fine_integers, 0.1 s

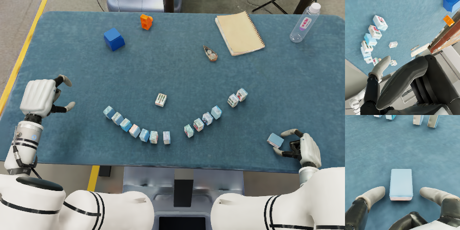R 254 -346 12, 43 63 -64, 83 -56 0, 52, tips 4 92 130, -4 138 139, -16 84 83, -30 82 71, -46 85 63. L 343 348 197, 43 -64 -63, 87 14 46, 47, tips 21 87 129, 37 129 143, 35 81 84, 45 81 68, 59 83 57. Camera -4 7 856, 39 3 -92, 2 -100 -3
25415,-34618,1219,-22420,-11859,-10476,5244,430,9156,13029,-385,13764,13943,-1644,8365,8333,-2974,8221,7145,-4599,8534,6312,34272,34765,19689,16337,15577,-1806,4705,2055,8684,12856,3661,12946,14323,3550,8090,8423,4495,8069,6762,5908,8258,5671

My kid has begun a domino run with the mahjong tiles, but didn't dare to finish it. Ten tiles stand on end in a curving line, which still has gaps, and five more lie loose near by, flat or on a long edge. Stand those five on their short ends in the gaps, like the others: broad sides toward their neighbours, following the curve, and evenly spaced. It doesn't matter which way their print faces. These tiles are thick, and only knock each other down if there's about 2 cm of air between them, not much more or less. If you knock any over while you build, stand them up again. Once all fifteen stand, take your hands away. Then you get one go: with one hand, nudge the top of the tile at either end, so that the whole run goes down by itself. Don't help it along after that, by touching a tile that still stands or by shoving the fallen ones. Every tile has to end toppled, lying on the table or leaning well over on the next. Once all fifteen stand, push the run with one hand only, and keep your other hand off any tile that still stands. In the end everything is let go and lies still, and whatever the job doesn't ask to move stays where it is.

25431,-34528,1109,-22417,-11864,-10476,1772,533,9810,12267,-431,12786,13815,-1644,8365,8333,-2974,8221,7145,-4600,8533,6316,34252,34741,19664,16362,15577,-1827,5435,2036,8726,12805,3672,12868,14310,3550,8090,8423,4495,8069,6761,5908,8258,5672
